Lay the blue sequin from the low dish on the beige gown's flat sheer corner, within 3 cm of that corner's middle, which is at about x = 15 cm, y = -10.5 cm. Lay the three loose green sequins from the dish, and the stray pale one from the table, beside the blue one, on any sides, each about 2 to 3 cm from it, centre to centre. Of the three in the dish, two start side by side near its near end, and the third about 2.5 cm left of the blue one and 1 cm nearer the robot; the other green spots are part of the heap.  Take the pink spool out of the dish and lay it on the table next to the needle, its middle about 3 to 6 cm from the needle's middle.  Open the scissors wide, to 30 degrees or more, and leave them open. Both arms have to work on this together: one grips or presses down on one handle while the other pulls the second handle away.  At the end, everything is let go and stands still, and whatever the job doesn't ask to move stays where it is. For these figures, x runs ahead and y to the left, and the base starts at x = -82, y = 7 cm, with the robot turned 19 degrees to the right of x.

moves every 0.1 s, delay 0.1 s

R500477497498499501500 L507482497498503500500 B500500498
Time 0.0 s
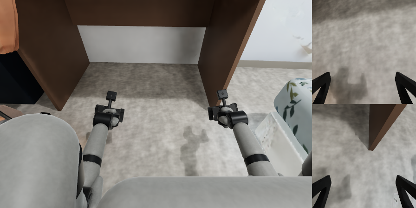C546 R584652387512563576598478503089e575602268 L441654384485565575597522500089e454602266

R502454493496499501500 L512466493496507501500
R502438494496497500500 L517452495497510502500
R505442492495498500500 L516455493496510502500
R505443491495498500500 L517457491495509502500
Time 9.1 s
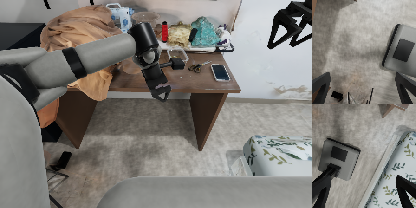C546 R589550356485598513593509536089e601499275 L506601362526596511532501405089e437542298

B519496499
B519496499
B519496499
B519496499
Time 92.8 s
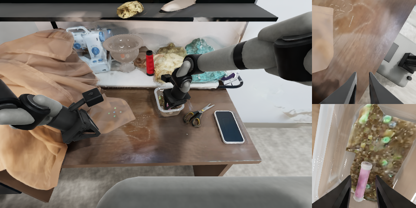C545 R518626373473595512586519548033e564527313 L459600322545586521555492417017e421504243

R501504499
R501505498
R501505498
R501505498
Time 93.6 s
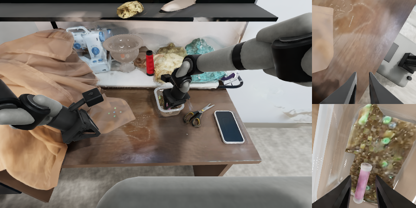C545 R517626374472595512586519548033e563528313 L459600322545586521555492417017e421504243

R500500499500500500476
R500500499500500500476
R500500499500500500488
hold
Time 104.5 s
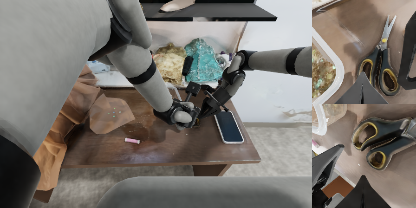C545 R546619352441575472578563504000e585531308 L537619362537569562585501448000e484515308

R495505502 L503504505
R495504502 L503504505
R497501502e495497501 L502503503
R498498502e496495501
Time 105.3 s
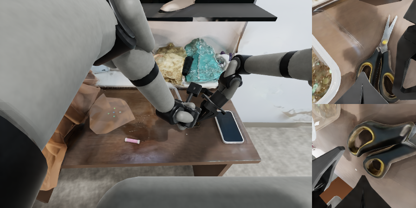C545 R545623352441575472578563504000e583532309 L538621364537569562585501448000e485516308

R499496502
R499497501
R499498501
hold
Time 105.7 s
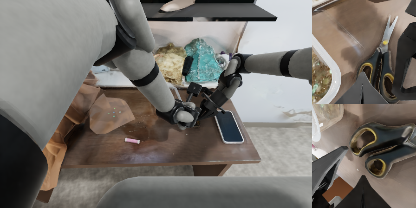C545 R544622352440575472578563504000e583532309 L538621364536569562586501448000e485517308

hold
R501502501 L500502499
R501504502 L500504498
R501506503 L500506498
R501507502 L500506498
R500508501 L498506499
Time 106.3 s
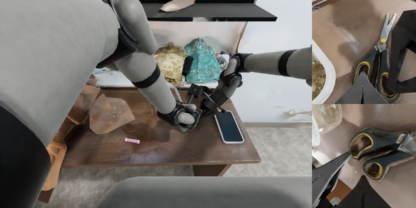C545 R545623354441576473578563505000e582532310 L539623363536570562586501448000e485518309

R500507501 L500505499
R498506500 L500504501
R498506498 L500503502
R497505497 L499502503
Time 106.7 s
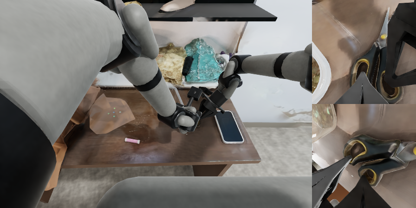C545 R545625355441576473578563505000e581534310 L539625362536570562586501448000e486520309

R498505497 L499503502
R498505497 L499503502
R498506498 L500503502
R498506498 L500503503
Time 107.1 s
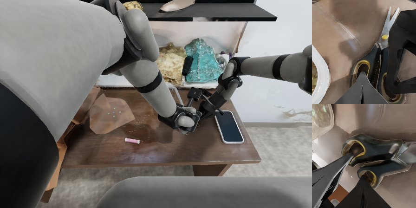C545 R544626354440575473577563505000e581535311 L540626363536570562586501449000e487521310

R499506498 L499504502
R500504499 L499503501
R500504499
R500504498
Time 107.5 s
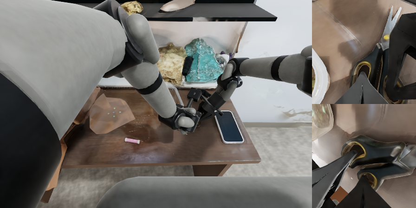C545 R544627354440575472577563504000e580536311 L540627364536569562586501449000e487523310

R500504498
R501504498
R500500500 L500500500
L500500500
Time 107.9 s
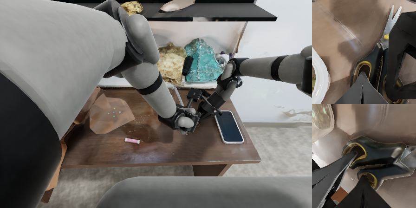C545 R544627355440575473577564504000e580536311 L540628364536570562586501449000e487523310

hold
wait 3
R502501498
R503501497
R503502495
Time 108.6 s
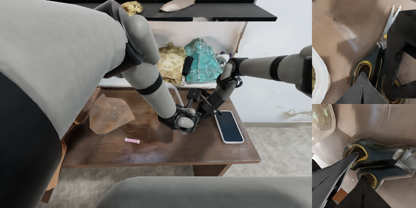C545 R543627355440575473577564505000e580536311 L539628364536569562586501449000e487523310

R502503495
R503505496
R502506496
R502505496
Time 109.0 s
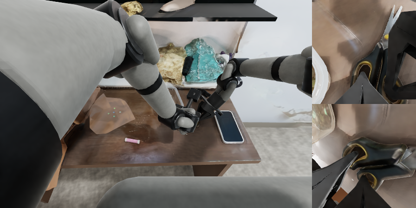C545 R543627355440575473577564504000e581536311 L539628364536569562586501449000e487523310

R500500500
hold
R500500499
R501499498
R501499498
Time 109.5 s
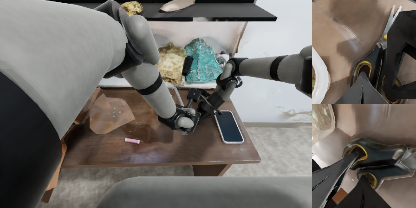C545 R543627355440575473577563505000e580536311 L539628364536569562586501449000e487523310

R503500497 L499500501
R504501496 L498500501
R506502495 L497500501
R506500494 L496499500
R508498493 L495499498
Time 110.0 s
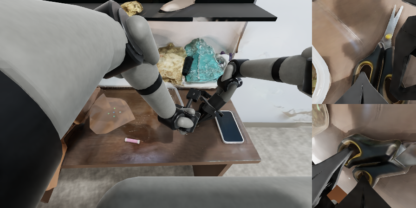C545 R545628353440575472577563504000e582536310 L539628364536569563586502449000e487523310

R512498491 L495500496
R515498492 L493500495
R516498493 L493500494
R510498497 L494501495
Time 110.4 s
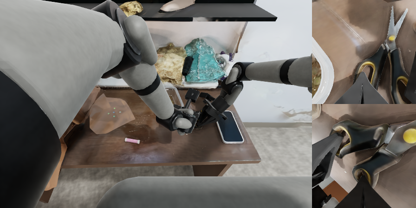C545 R548628350440575472577564504000e585535308 L538628364536569563586501449000e486523310

R509497497 L494501495
R509497497 L494501494
R511498497 L494501494
R510498498 L494501495
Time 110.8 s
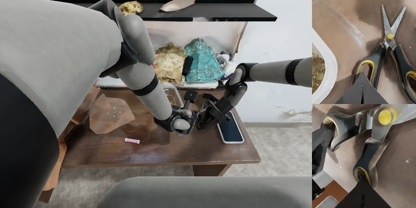C545 R550628349440575472577563504000e587534307 L537628363536569563586501449000e485522310

R510498498 L493501495
R509498498 L494501495
R509498498 L494501495
R508498498 L495501495
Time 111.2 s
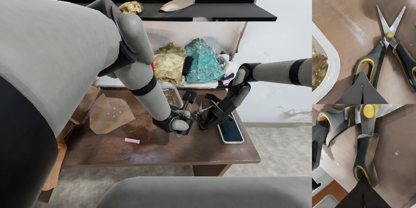C545 R553628348440575472577564504000e588534307 L536628362536569563586501449000e485522310

R506499499 L495501496
R505499499 L496501496
R503498499 L497501497
R503498500 L497501497
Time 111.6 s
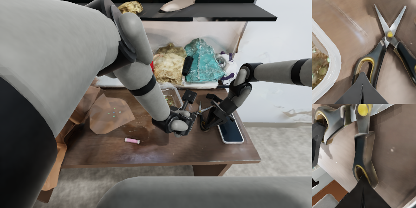C545 R554628348440575472577564504000e589533306 L535628362536569563586501449000e484522310

R503498500 L497501497
R503498499 L497501497
R502498499 L498501498
R501498500
hold
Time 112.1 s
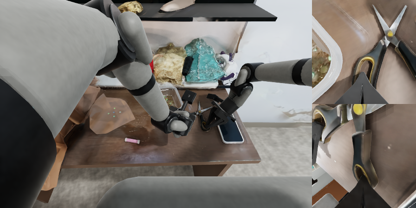C545 R554628348440575472577563504000e589533306 L535628361536569563586501449000e484522310

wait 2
R499499500 L501499499
R499500499 L502499497
R500499499 L502498497
L502498497
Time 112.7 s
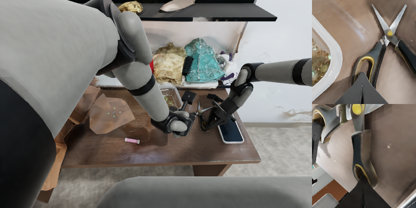C545 R554628348440575472577563504000e589533306 L534628361536569562586501449000e484521310

R502496501 L501496497
R504494502 L500494495
R504489502 L500490495
R503486503 L500486499
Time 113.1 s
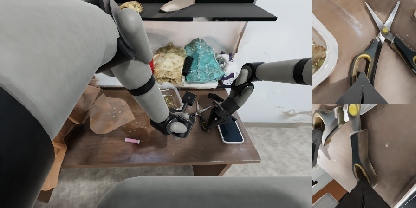C545 R555627348440576473578563505000e589532306 L534628358537570561585501447000e484520309

R501480502 L501479503
R499477500 L502475504
R498483500 L505481504
R500492501 L503491504
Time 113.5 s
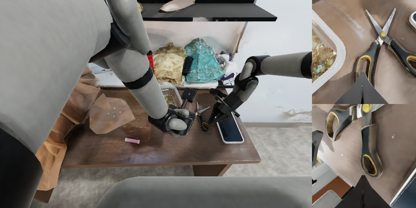C545 R556620349440575474577563505000e590529305 L533621358536569562585502448000e483515308

R500498499 L503497502
R499499498 L504498501
R499499498 L504497501
L504497501
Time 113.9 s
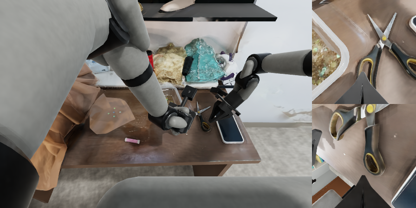C545 R556620349440576474577563505000e591528305 L533620359536569563585502448000e483514307

L503498501
L502499501
L501498501
hold
hold
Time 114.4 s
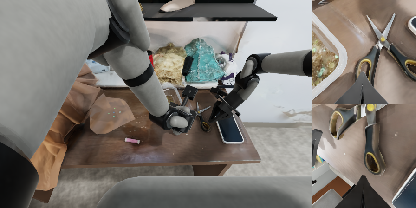C545 R556620349440575473577563505000e591528304 L534620359536569562586502448000e483513307

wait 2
R502481500 L499481499
R504462499 L497463497
R512462500502499500540 L491461494502501500540
R518473499502497499540 L483471491502503501540
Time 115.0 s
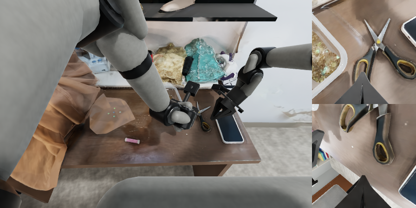C545 R557612348440575472577564505004e592524303 L534612357536569562586501448004e481507305

R521483493500496500540 L479482483500505500540e469484489
R520484492500495501540 L477484481500506500540e462487489
R519483496502496501540 L476484485501503500540
R517485497501497501534 L481488485501503500534
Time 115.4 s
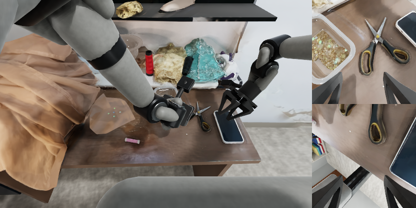C545 R565606344443576468577563510064e595519299 L526605351540569560582501443065e472500300

R513488497501497501517 L487488488501503500517e480491489
R506493498500498501506 L493491494501502499506e482497494
R505494499e496491499 L492493496501501500500
R506494498500498501500e495491499 L492495494500502500500
